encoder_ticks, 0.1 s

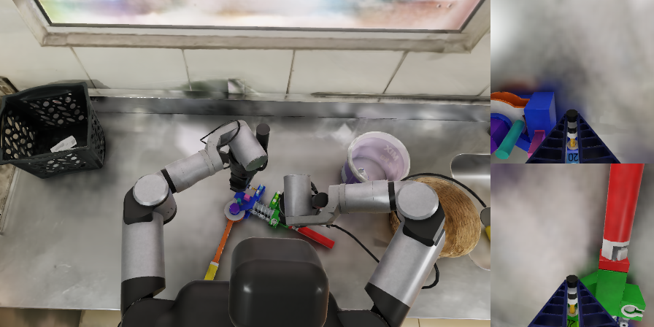R joints -103 -56 95 -121 105 -71 -60, 358 -117 47, 23 -13 -97, -87 43 -26, 12. L joints -90 31 -68 -69 85 88 -32, 430 25 46, 1 2 -100, 89 -45 0, 13. Camera 7 32 1181, 40 0 -92, 3 -100 1
873,1411,3127,669,3238,1245,1362,12,1024,2397,1272,1269,3019,3048,1683,13

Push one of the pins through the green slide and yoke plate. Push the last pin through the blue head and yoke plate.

872,1415,3127,672,3238,1245,1364,0,1023,2397,1272,1268,3019,3048,1682,0
